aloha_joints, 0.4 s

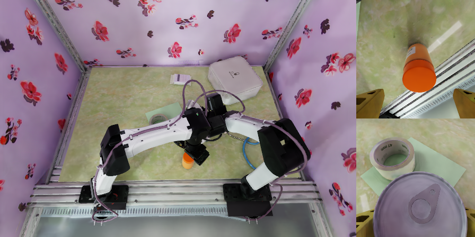R joints 25 93 47 0 -29 -27, 326 -60 89, 33 70 -63, 90 -43 0, 73. L joints -69 118 112 -84 1 -24, 136 -61 141, -2 2 -100, -70 -71 0, 79. Camera -106 -6 843, 50 -1 -87, -1 -100 0
[-1.206, 2.060, 1.946, -1.473, 0.009, -0.422, 0.85, 0.438, 1.624, 0.815, -0.001, -0.507, -0.464, 0.79]

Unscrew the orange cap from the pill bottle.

[-1.222, 2.049, 1.979, -1.512, -0.001, -0.463, 0.85, 0.475, 1.713, 0.819, 0.090, -0.498, -0.430, 0.35]
